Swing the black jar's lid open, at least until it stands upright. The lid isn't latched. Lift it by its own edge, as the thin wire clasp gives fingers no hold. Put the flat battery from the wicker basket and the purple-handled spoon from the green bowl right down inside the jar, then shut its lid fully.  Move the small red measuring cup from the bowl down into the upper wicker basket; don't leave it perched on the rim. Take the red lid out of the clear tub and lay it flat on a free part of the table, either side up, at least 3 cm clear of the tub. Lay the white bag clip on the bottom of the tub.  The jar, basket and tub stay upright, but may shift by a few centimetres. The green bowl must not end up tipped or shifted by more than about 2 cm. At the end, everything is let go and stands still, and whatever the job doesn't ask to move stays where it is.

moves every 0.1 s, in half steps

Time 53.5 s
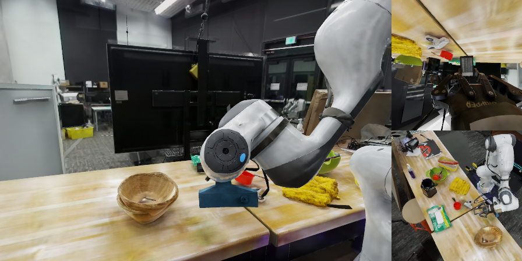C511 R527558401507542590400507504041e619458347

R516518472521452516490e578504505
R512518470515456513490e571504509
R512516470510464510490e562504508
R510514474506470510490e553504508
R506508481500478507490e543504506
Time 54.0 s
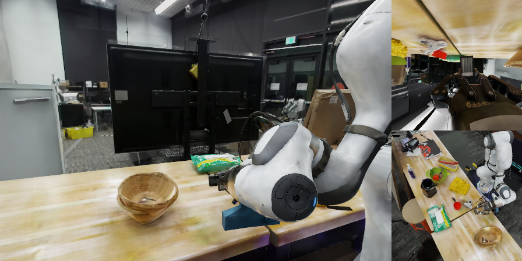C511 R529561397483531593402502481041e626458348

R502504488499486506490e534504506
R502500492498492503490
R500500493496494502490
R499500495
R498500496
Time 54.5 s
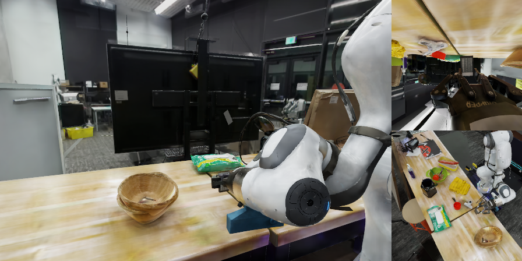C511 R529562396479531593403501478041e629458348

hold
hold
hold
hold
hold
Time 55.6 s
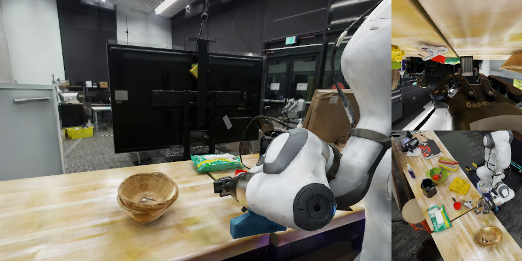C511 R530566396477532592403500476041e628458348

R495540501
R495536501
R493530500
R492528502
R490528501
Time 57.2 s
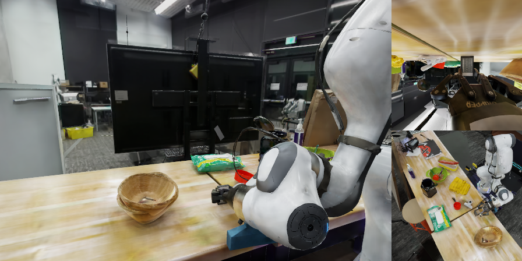C511 R529572396477531592403500476040e617458347

R503510499
R505510499
R505510499
R505510499
R505506499498500499519
R505502499498500499519
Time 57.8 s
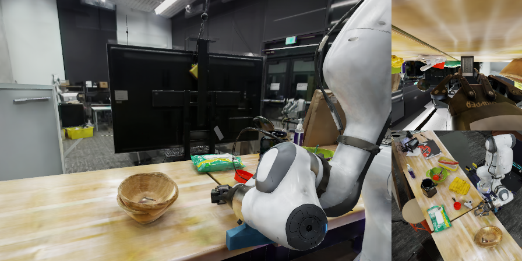C511 R528573396478531592403500476043e617458347

R505502499498500499519
R507498500498500499512
R504466500
R504434500
R506408501
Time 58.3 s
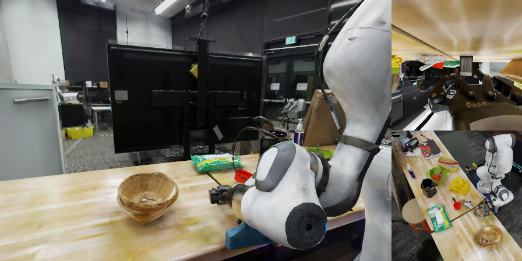C511 R527571396477532592403500476059e618458347

R511390502
R518412501
R524438502
R526466503
R529482503500504496500
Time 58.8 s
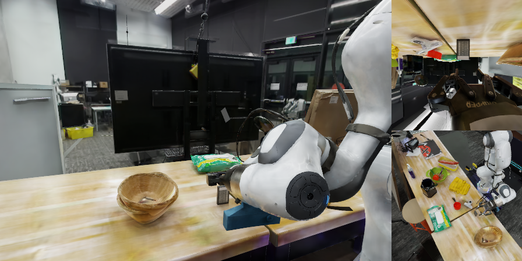C511 R526560395476532592403498475059e630458349

R529490503500504496500
R529490503500504496500
R524486502
R518486501
R510488499
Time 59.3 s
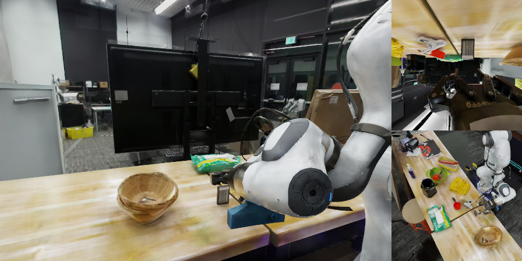C511 R529559396478532592403500477059e633459349

R504492498
R499496497
R498500496
R495502497
R495502497
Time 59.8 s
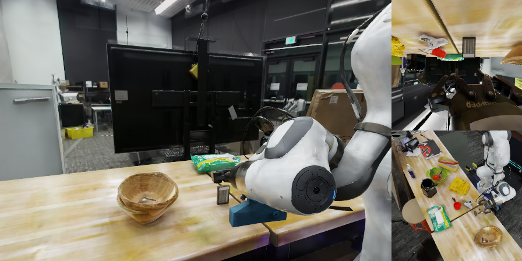C511 R530558396478532592403500477059e635459349

R497502498
R497504498
R497504501
R497504501
R497502501
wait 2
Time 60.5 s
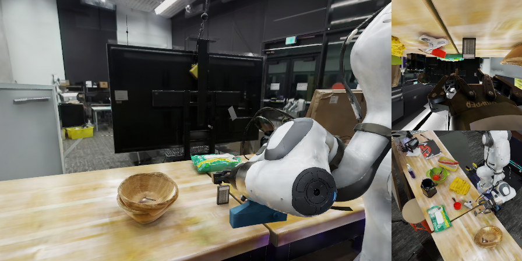C511 R530559396478532592403501477059e634459349

hold
R496500500
R496500500
hold
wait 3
R503500502498502499500e502500501
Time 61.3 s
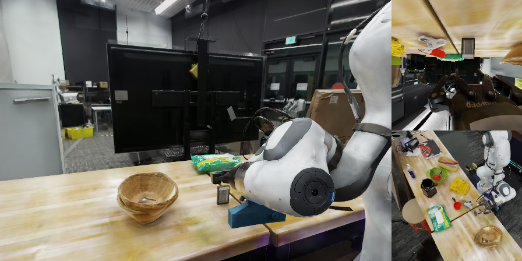C511 R529559396478532592403500477059e633459349

R509502508495508501500e503500499
R520506514486518504500e504500498
R531510522480530507500e503500495
R540512530472542509500e505500491
R547516534465550512500e506500490
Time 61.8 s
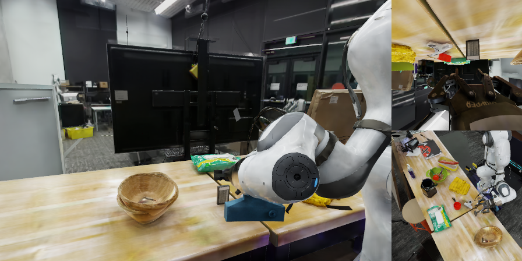C511 R534561398492541591400495493059e633459348

R549518528460558518500e505500487
R546520520453562522500e505500487
R538520510450566527500e506500485
R528516500447568532500e504502484
R516512493444570537500e505502482
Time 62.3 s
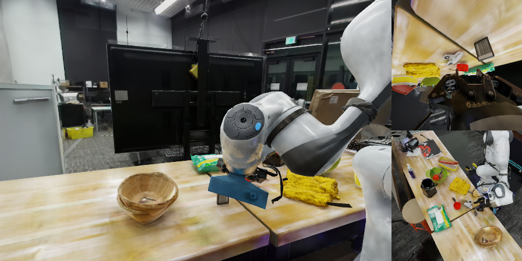C511 R544564399521567571409487539059e633459346

R501504487444572542500e505502482
R486494485445570544500e505502482
R471482486448568546500e505502482
R459470488452566548500e505502482
R451460493454562548500e505502482
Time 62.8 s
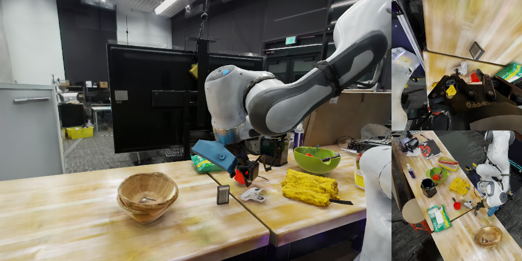C511 R541564394525592531441489580059e633459343

R445452499460558546500e505502482
R444448505465552545500e505502482
R447448511470544540500e506502485
R454450513477538535500e508502486
R463456516484530528500e507502488
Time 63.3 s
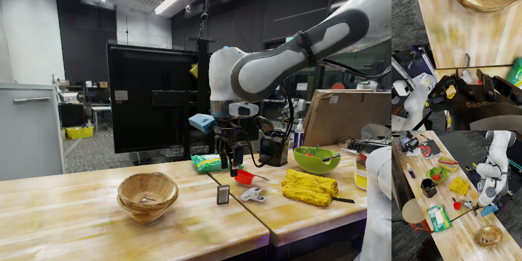C511 R532556393508600503470499595059e632459342

R475466516490520522500e509502489
R487478515497512514500e509502492
R495486513498508511500
R498490512500506507500
R499490513502504508500
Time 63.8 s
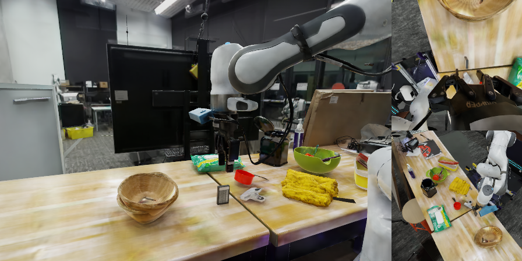C511 R529554393503600499475502597059e632459341

R499490513502504508500
R502490513501504505500
R503494506
R503498502
hold
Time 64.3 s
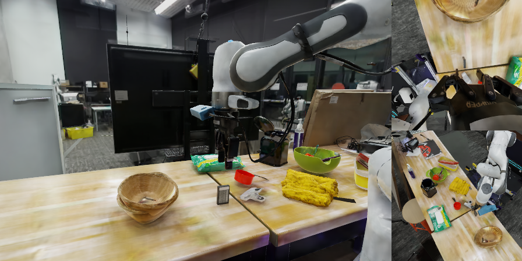C511 R529552395500600500477500597059e633459341

R503504499
R504504498
R504504498
R503504499
hold
hold
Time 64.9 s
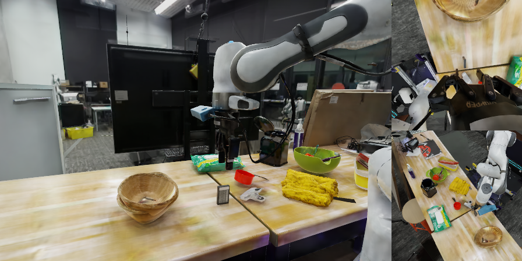C511 R529553395500600500477500597059e633459341

hold
hold
R496528500500490500482
R493552500500482500482
R493558500500482500485
R493562500499484497495
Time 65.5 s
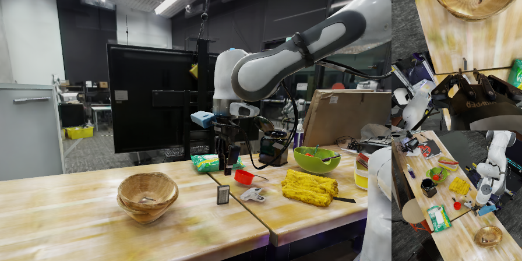C511 R529557395499600500473500596041e633459341

R492556502499488497500
R492550502499490497500
R494540503501492498500
R494534503501492498500
R495530504501494498500
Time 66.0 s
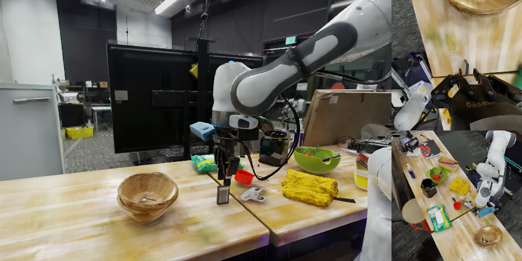C511 R529566395499600500470500596041e630458343

R495528504499494497500
R495526504499494497500
R495526504499494497500
R494526503501494498500
R494522503501494498500
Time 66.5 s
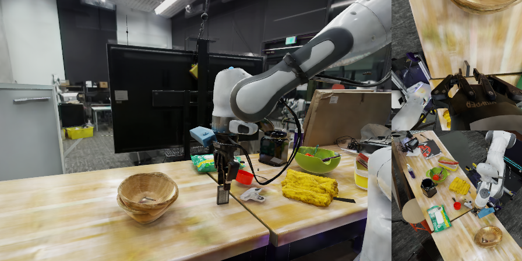C511 R529570395499600500470500595041e628458343

R495516504499494497500
R495510504499494497500
R495508504499494497500
R494506503501494498500
R494506503501494498500
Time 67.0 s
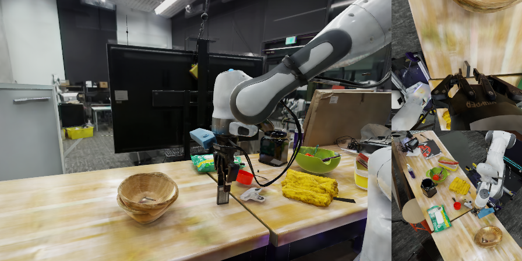C511 R529571395499600500470500595041e628458344

R494506503
R495504504
R497500505
R497498505
R497496505
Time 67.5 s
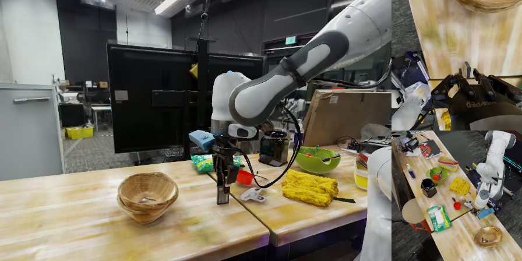C511 R528572395499600500468500595041e626458345

R498496503
R501496503
hold
hold
hold
hold
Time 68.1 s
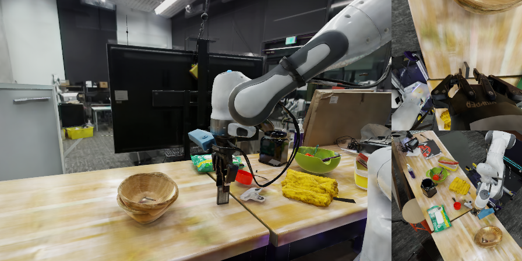C511 R528571395499600500467499595041e626458345

R503500499498502499460
R503500499498502499460
R501500498498500499463
R501500498498500499473
R501500498498500499483
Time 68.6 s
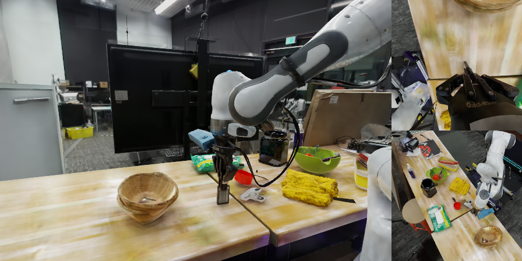C511 R528571395500600500468500595011e626458345

R501500498500500500490
R499500497500500500491
R499500497500500500491
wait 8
R500484500
R500468500
R500454500
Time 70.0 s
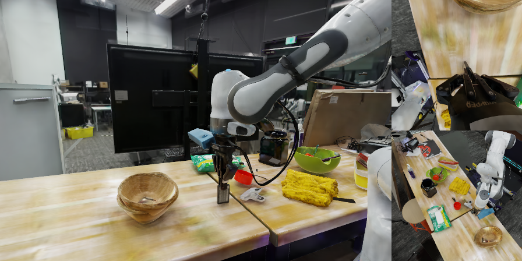C511 R528570395500600500467500595011e626458345

R501446498
R502458497
R502472497
R504486498
R504492498
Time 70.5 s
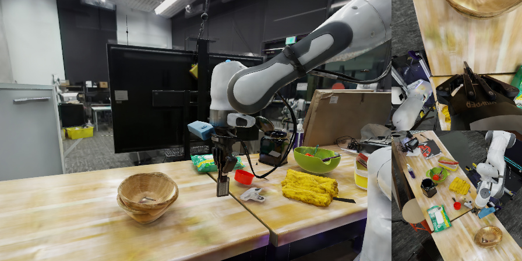C511 R528564395500600500467500595011e628458344

R504494498
R504494498
R504494498
R504494498
R502496497
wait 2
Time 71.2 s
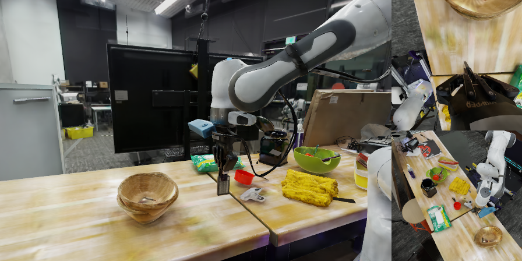C511 R528563395500600500467500595011e629458343

R501504498
R501504498
R501504498
R501504498
R501504498
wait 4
R496496507e497500501
R494486522e489498503
R491470548500498500490e481498505
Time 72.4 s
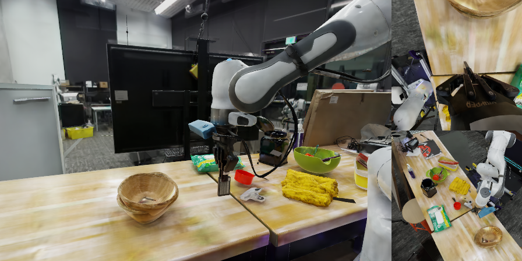C511 R528563396500600500468500595011e629458343

R486448580500494500490e468496512
R486428612498488499490e452496519
R488414641498486496490e436494530
R493404664498484496490e423496546
R503398684496482495490e415498560
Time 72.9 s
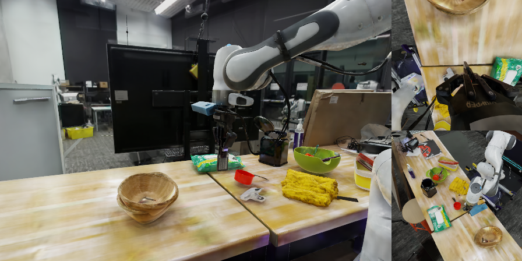C511 R530548417498600502464497593011e625458345

R517392699494480494490e412500574
R536388710494478494490e411504587
R557384717494476494490e416510599
R579384716493476496490e426516610
R601386710493476496490e434522619
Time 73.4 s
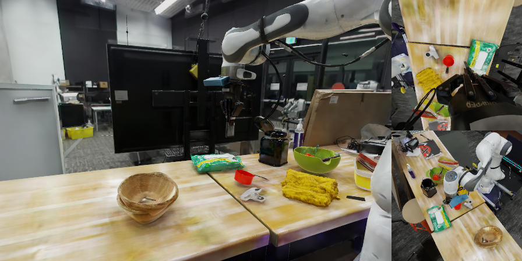C511 R543526454499600502454498589011e615459355

R622390701493476496490e447528624
R641396689495476497490e457534627
R652402670495476497490e470538628
R659412649494476499490e484542629
R658422627494476499490e496546627
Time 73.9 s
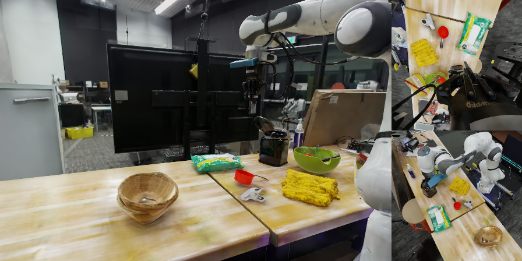C511 R574505483500600502444499583011e612462371

R652432608496478500490e505548620
R641442588496480500490e512548611
R626452570497482501490e514548600
R606464556497484501490e515544590
R581474544497486501490e512540576
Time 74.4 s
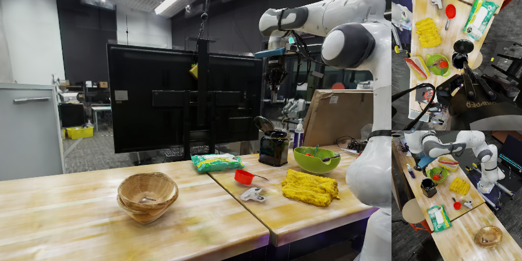C511 R599495494500600501438499578011e615466383

R552486534497488501490e508536562
R526496527497490501490e503530550
R510504522497494501490
R502506517497494501490
R501508514
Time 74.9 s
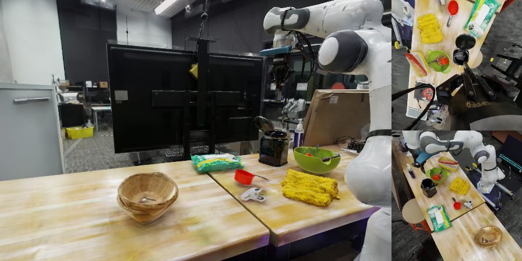C511 R605492497500600501435499576011e616469388

R504508514
R505508512
R505506512
R503504511
R501500505
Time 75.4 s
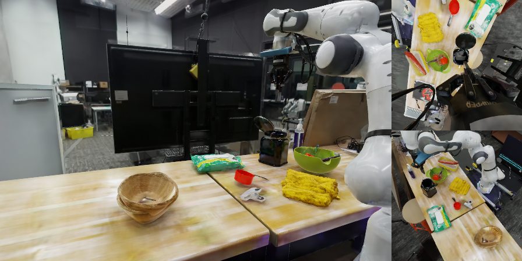C511 R606493498499600500433500575011e616471390

hold
hold
hold
hold
hold
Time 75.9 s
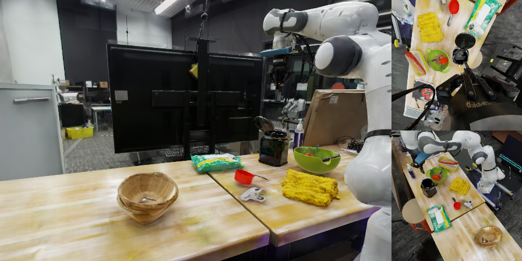C511 R606493499499600500433500574011e616471391

hold
R499532497
R499562497
R499572497
R501586491
R502590485
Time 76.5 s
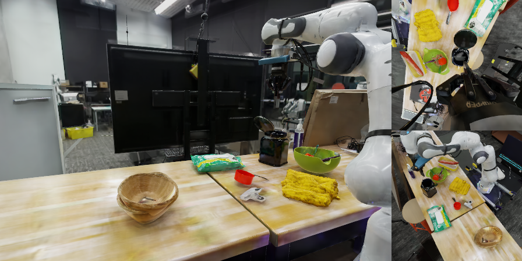C511 R606503501499600499433501575011e616470389

R502596480
R504578477
R502580476
R504586477
R503594479504500498490
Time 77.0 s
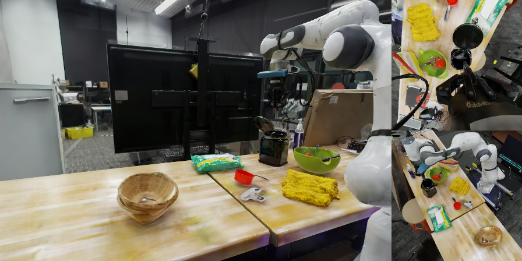C511 R606518500499600498433501575011e617467384

R503576479
R503578479
R504582481
R504574481
R505582482
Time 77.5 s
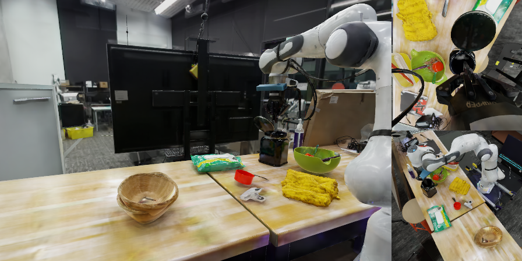C511 R605533500500600498434501575011e617466382

R505586482
R505570482
R505566482
R505560482
R506556485
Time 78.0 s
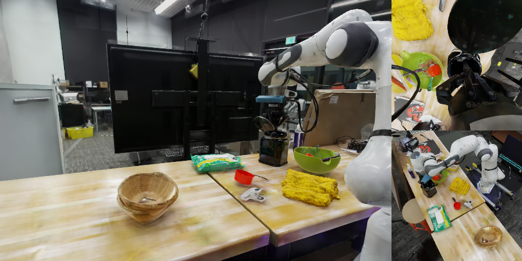C511 R605545500500600498434502575011e617466382

R506550485
R505534487
R504528489
R505526491
R505526491
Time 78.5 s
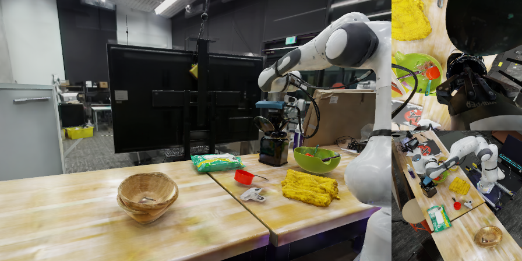C511 R605552499500600498434501575011e617466382

R505526491
R505526491
R504526493
R506526494
R506520494
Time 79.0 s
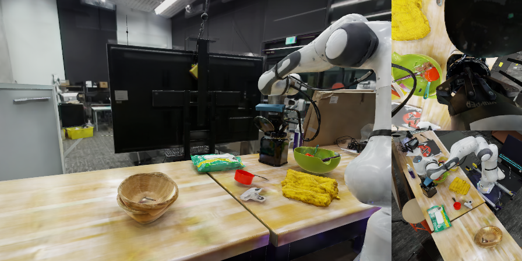C511 R606555498500600498434501575011e617466382

R505516496
R503514495
R503512495
R503512495
R503512495
R501510494
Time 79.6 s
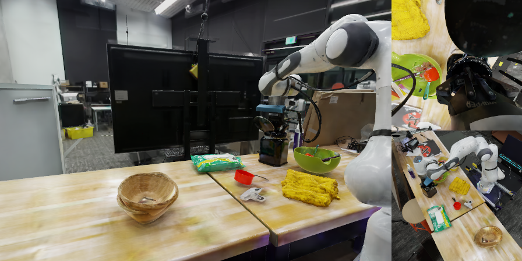C511 R606556498500600499434501575011e617466382

R501508494
R501508494
R499506495
R499506495
R499504495
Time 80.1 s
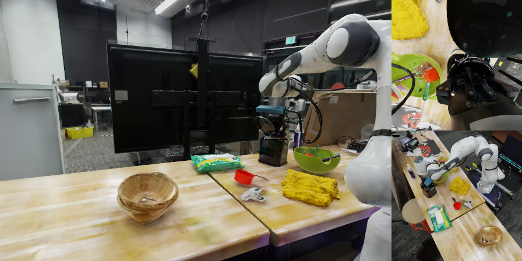C511 R606557498500600500434500575011e617465381

R498502496
R498500496
R498500496
R498500496
R498500496
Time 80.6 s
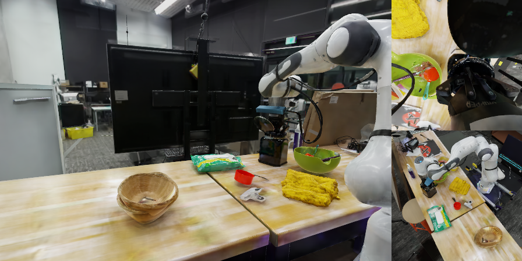C511 R606557498501600500433500574011e617465381

R498500496
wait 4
R501502498499502502514
R501502498499502502508
R501502498499502502508
R499510495
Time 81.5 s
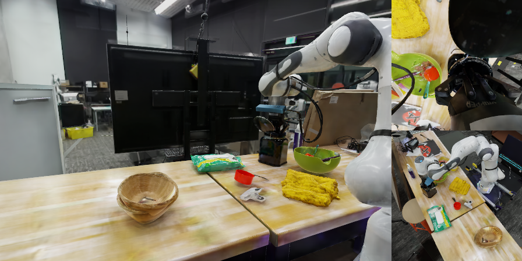C511 R606556498501600501433499574018e617465380

R502512497
R502512497
R502512497
R502512497
R502512497
R502512497
R502512497
R502512497
R502478497
R502442497
R502396497
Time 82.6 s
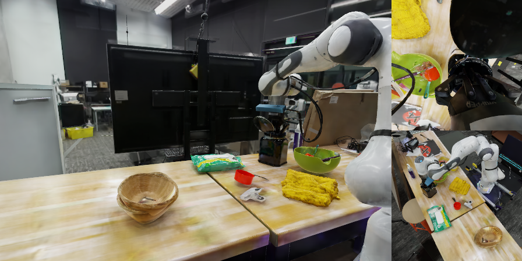C511 R605554497501600500433500574018e617465379

R502354501
R534372501499494509500
R562412496500486516500
R575454494501482519500
R590484492501480522500
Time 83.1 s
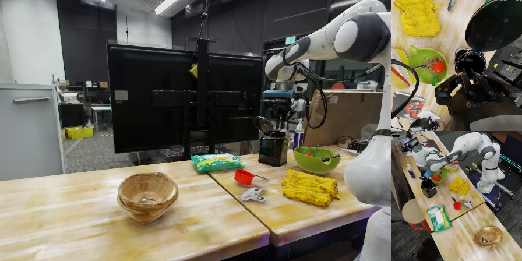C511 R612539495496600500428497569018e619463375

R592498488502478524500
R593504482506476526500
R566496485504482521500
R566494485510484519500
R568494486514482520500
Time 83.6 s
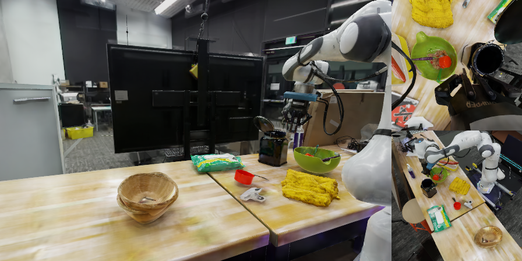C511 R627543492484599499420488559018e623463374

R581498484517478523500
R568494490517484519500
R574496492520486518500
R570496494522486517500
R570496494523486516500
